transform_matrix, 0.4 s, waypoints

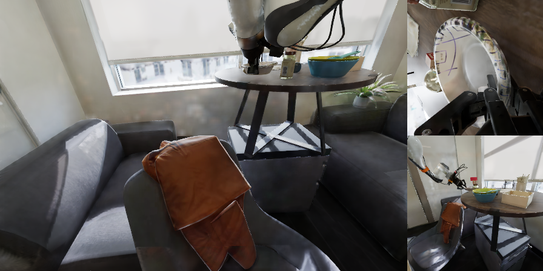R 693 -28 51, 42 -63 -65, -38 53 -76, 18. Camera 180 513 144, 77 -42 -47, -50 -86 -6
matrix: -0.826 -0.376 0.419 0.693 -0.563 0.530 -0.635 -0.028 0.017 -0.760 -0.649 0.051; gripper: 0.018

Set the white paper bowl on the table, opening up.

matrix: -0.817 -0.358 0.452 0.689 -0.577 0.526 -0.625 -0.029 -0.014 -0.772 -0.636 0.032
